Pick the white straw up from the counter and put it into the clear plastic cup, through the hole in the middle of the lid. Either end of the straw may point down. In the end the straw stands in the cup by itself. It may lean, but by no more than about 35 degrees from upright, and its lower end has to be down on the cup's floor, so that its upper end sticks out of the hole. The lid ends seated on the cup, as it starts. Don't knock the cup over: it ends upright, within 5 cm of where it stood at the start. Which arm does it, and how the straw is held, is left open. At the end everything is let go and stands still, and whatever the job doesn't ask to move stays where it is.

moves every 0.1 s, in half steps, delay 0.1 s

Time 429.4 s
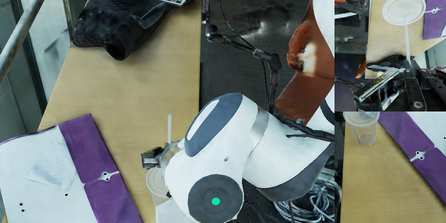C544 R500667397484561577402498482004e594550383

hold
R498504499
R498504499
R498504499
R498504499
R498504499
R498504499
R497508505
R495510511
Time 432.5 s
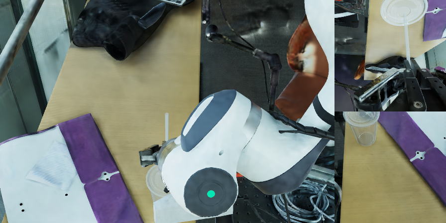C544 R499670401484562577402499481004e592550384

R504512500
R503514499
R502518501
R500520500
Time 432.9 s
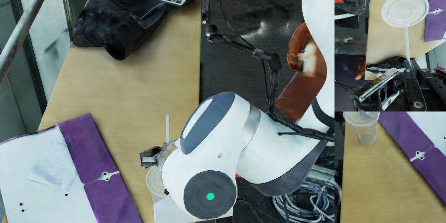C544 R499672401485562577402499482004e591551384

R500528500
R499536497
R499552497
R499566497
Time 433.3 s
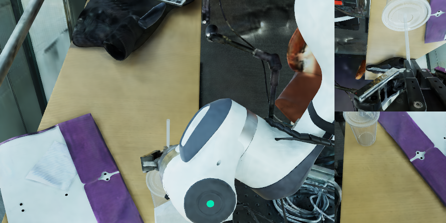C544 R499675401485561578402499482004e588552383

R498576499
R497574501
R496558500
R496548500
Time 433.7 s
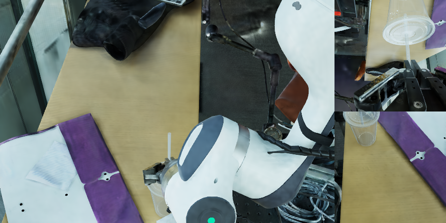C544 R500685401485561578402499481004e581554382

R494538499
R496534500
R496530500
R497526501
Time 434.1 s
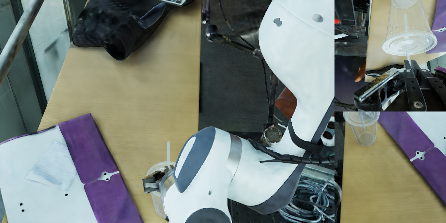C544 R500691401485561578402499482004e576557382

R498518499
R498516499
R498516499
R498520499
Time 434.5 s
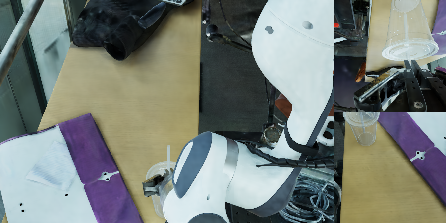C544 R499694401485561578402499482004e573558382

R498518499
R498514499
R498508499
R498504499
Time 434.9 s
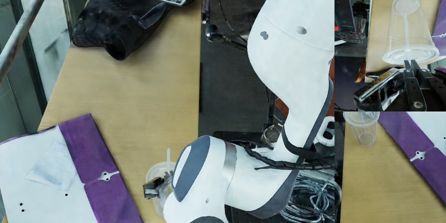C544 R500696401485561578402499482004e571559381

hold
hold
hold
hold
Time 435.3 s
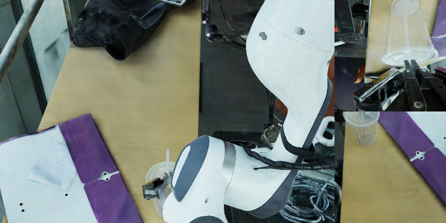C544 R499697401485562577402499481004e571559381

hold
R502498501499500502540
R502498501499500502540
R503498499500500500540
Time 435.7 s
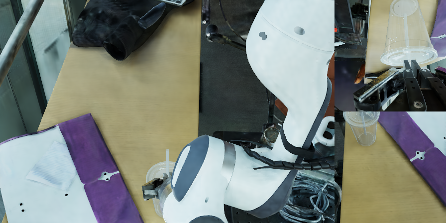C544 R499697401484562577402498481012e571559381

R503498499500500500540
R508484479500500500540
R512472458500500500540
R516452435500500500531
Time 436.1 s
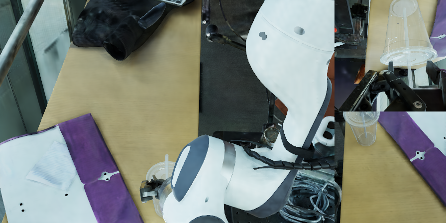C544 R499697400484562577402498481061e572559381

R521434419500502500518
R524426426503504499506
R523426436
R521444461503504495500
